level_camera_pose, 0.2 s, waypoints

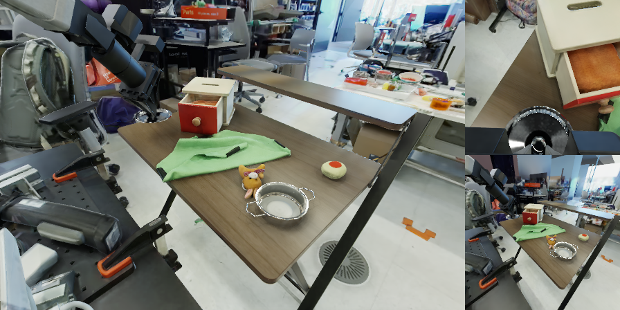R -219 248 588, 28 74 61, 91 0 -42, 16. Camera 330, 2 55 84, 100 -3 0
R445562397528574561591500458016

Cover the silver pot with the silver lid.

R445554395529572562591500458000
